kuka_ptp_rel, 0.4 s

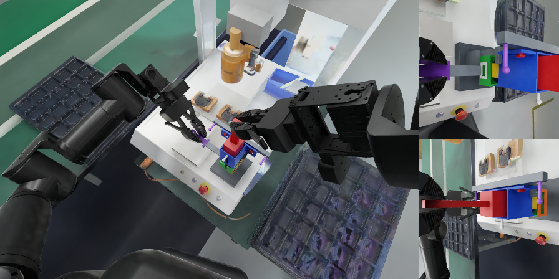R joints 70 -131 -103 -116 65 -62 8, 400 -7 308, 26 63 -73, -92 38 0, 10. L joints 132 142 140 -84 11 10 -93, 448 102 96, -30 -71 -64, -92 39 0, 15. Camera 160 -9 711, 42 12 -90, 26 -96 0

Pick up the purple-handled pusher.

R: PTP_REL {A1 0.95, A2 0.30, A3 0.27, A4 -0.73, A5 0.91, A6 0.68, A7 0.02}
R: GRIP(0.0)
L: GRIP(0.0)
